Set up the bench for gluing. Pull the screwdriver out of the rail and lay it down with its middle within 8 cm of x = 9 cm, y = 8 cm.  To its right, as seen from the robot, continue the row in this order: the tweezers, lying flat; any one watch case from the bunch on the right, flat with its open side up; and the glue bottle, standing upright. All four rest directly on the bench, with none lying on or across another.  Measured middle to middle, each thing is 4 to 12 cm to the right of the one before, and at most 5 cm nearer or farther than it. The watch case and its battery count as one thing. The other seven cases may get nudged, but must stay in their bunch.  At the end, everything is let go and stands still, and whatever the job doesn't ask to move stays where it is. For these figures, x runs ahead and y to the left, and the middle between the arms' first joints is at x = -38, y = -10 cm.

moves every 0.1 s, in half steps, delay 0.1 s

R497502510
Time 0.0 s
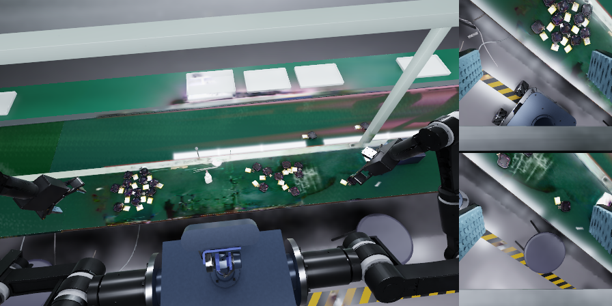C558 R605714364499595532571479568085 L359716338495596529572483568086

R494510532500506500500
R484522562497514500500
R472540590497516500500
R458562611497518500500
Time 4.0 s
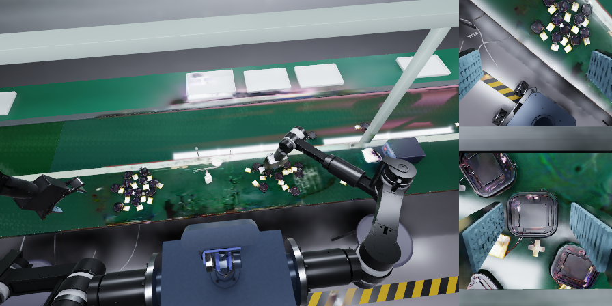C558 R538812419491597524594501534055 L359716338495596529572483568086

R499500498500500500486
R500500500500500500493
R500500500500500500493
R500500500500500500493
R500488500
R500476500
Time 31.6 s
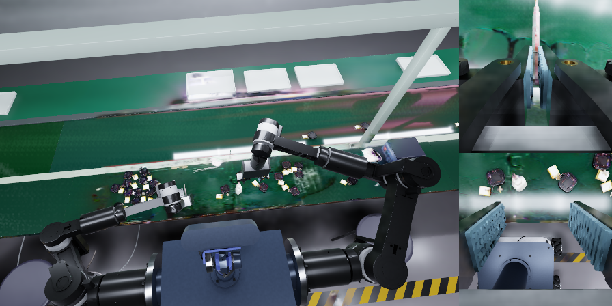C558 R513753375497597524599501510056 L438804379494585552598494521004

L508506497514518512500
L506502498509512508500
L504502499505506504500
hold
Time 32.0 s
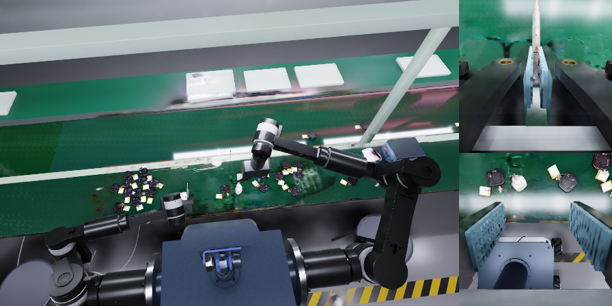C558 R513753375497597524599501510056 L439805379494580559599500511004

hold
hold
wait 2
L500508500500500500490
L500516500
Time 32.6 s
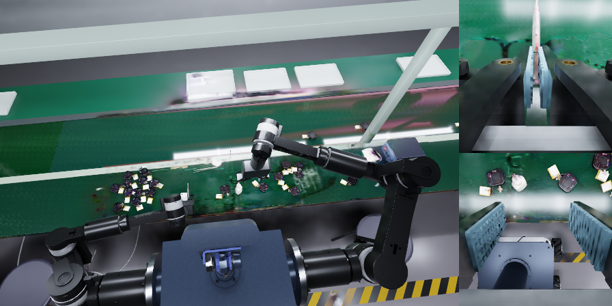C558 R513753375497597524599501510056 L439806378494580560599500510004

L500512500
L500512500
L500516500
L500514500
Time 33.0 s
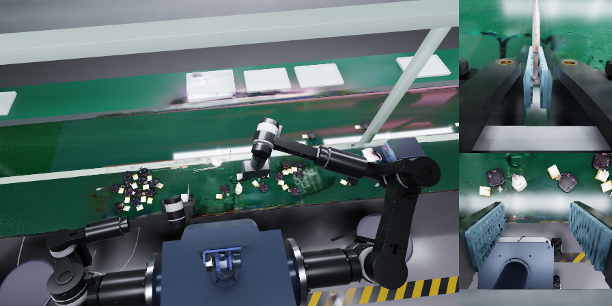C558 R513753375497597524599501510056 L439809378494580560599500510004

L500508500
L500504500
L502502499500500500520
L500500500500500500520
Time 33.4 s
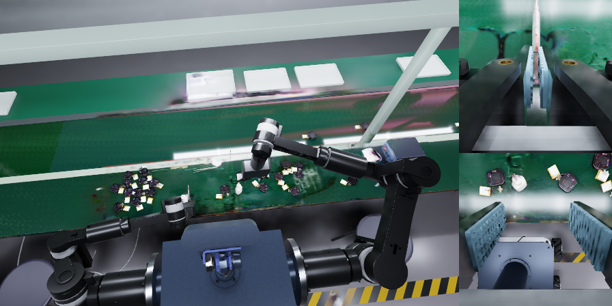C558 R513753375497597524599501510056 L439810378494580560599500510006

L500500500500500500518
L500500500500500500505
hold
hold
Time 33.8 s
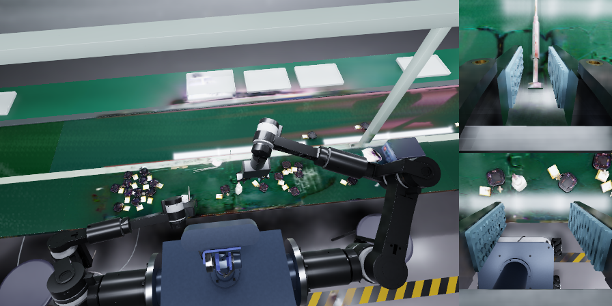C558 R513753375497597524599501510056 L439810378494580560599500510023

hold
L501490504500500500512
L499478508500500500512
L498484507500500500509
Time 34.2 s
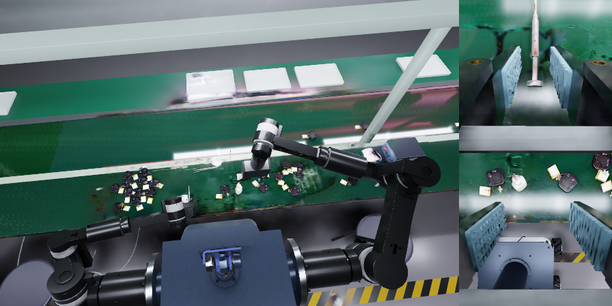C558 R513753375497597524599501510056 L439808379494580559599500510033

L499484508500500500514
L500476510500500500513
L500482507501500502509
L500494503
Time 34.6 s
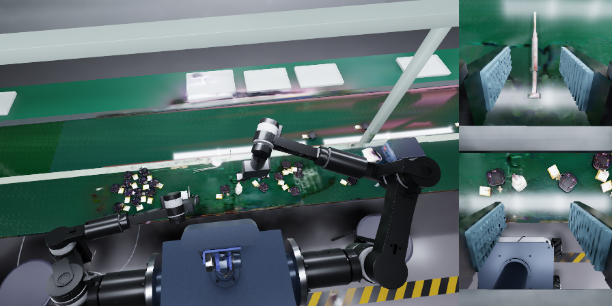C558 R513753375497597524599501510056 L439805380494580559599500510045

hold
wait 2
L496502501497498500500
L488508504491488494500
L482512509486476491500
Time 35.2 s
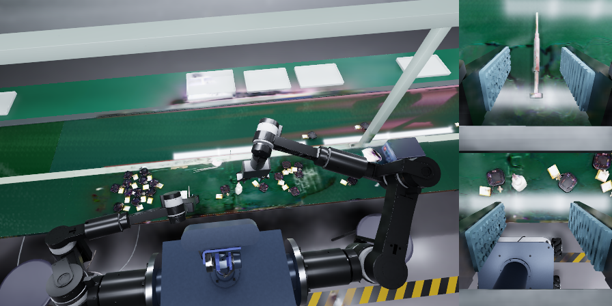C558 R513753375497597524599501510056 L438805380493581558599500513045

L480508510479468488500
L486500511475464483500
L494488512477460479500
L503478510477460479500
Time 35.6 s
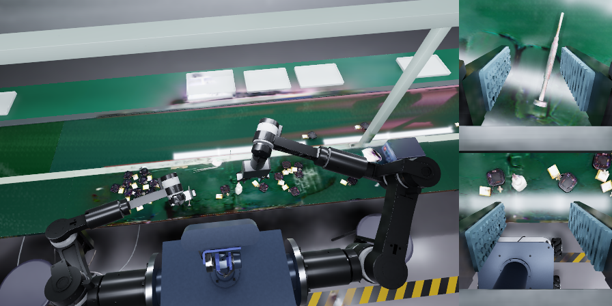C558 R513753375497597524599501510056 L434806383490591539591492542045

L512470509480466480500
L514470509485474483500
L509480506493484490500
L504492502498494497500
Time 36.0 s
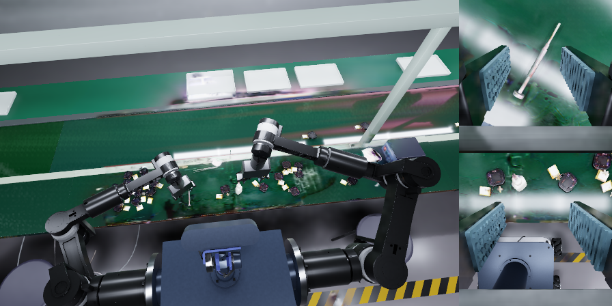C558 R513753375497597524599501510056 L436800385495596528579487560045

hold
hold
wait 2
L503502500499498498500
L509508506494490492500
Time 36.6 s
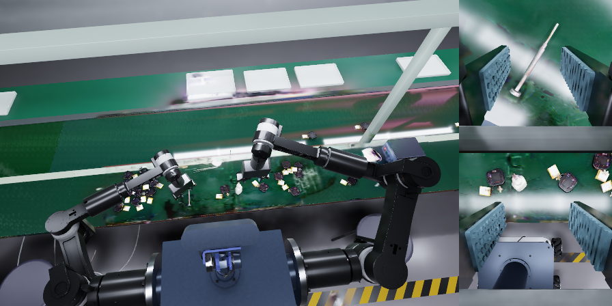C558 R513753375497597524599501510056 L437800384495596527578487561045

L517514513489478486500
L525516521486466478500
L534516529483458473500
L539514539479452468500
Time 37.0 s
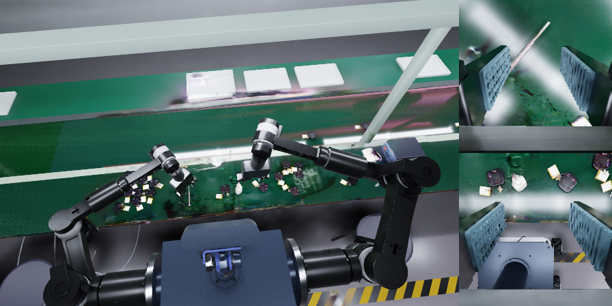C558 R513753375497597524599501510056 L442803390505598517559483579045

L544508550479448465500
L544500562481444464500
L539492570481442464500
L531488579482442466500
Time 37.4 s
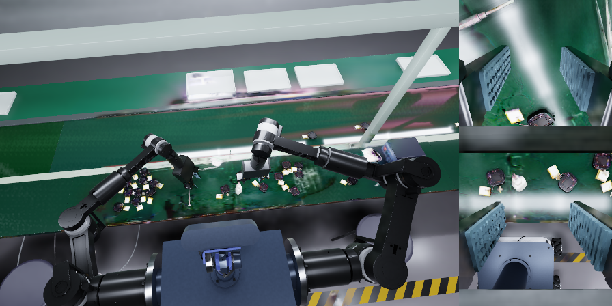C558 R513753375497597524599501510056 L451803403527596509516486598045

L523484582485446466500
L515482578487452470500
L507482567489458476500
L502484550494470482500
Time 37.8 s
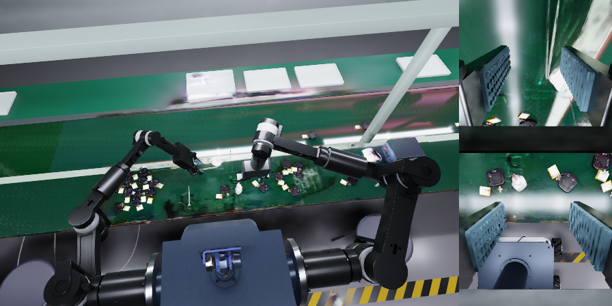C558 R513753375497597524599501510056 L454799419544589514476497597045

L500492530497484490500
L500498510498494497500
hold
hold
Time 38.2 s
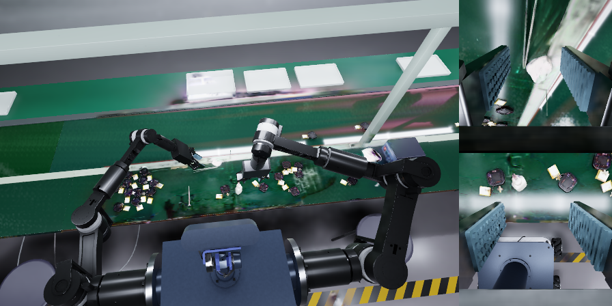C558 R513753375497597524599501510056 L454798423547587516469499595045

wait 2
L506510498500502500495
L511520494500504500495
L511516494
L511516494500504500494
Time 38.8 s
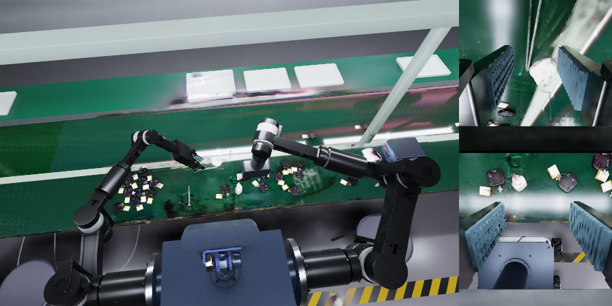C558 R513753375497597524599501510056 L456801422547587515470500595040

L512520493500504500494
L510516493
L508516497500502500500
L512520499
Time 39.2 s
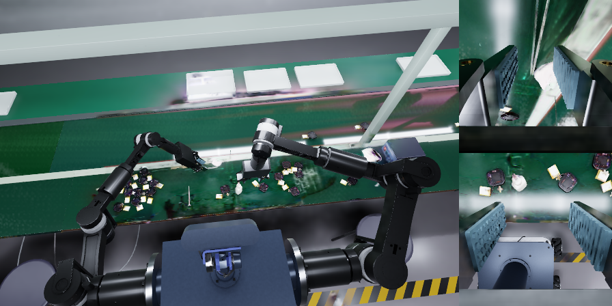C558 R513753375497597524599501510056 L458804421548587514472500596032

L510516497500502500500
L509514498
L508516501
L508516501
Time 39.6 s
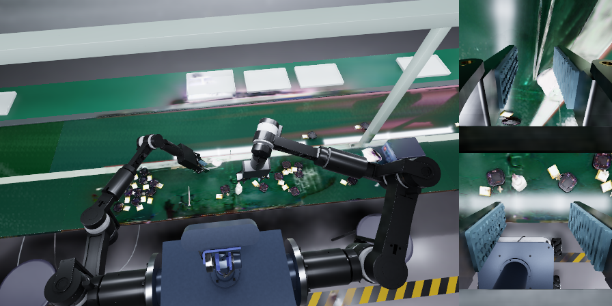C558 R513753375497597524599501510056 L459807421548587514473500596032

L507512502
L504508502
L502504499
L502502499500500500468
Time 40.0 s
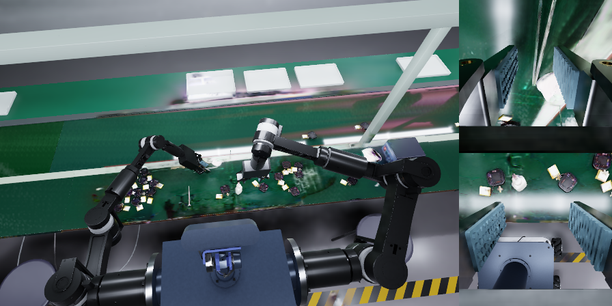C558 R513753375497597524599501510056 L460810422548587514473500596032

L498500501500500500468
L500500500500500500481
L500500500500500500492
L500500500500500500492
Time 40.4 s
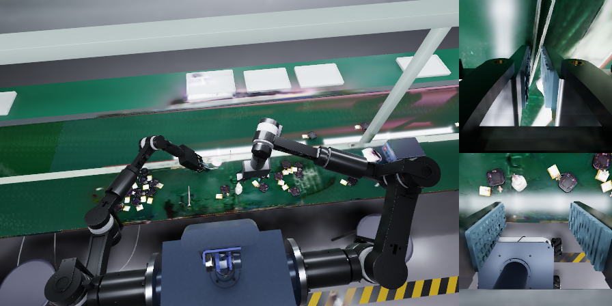C558 R513753375497597524599501510056 L461810422548587514473500596010

L500500500500500500492
L498488501
L500476500
L502482499
L500480500
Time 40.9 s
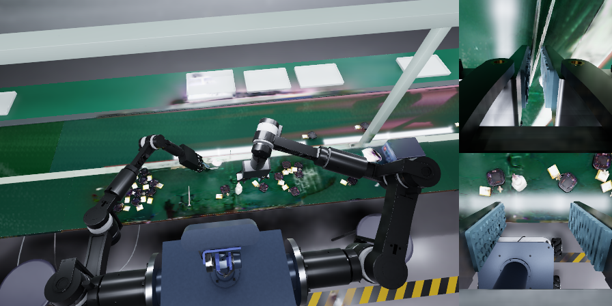C558 R513753375497597524599501510056 L461807421548587513474500596010

L499476498
L498480501
L498492501
hold
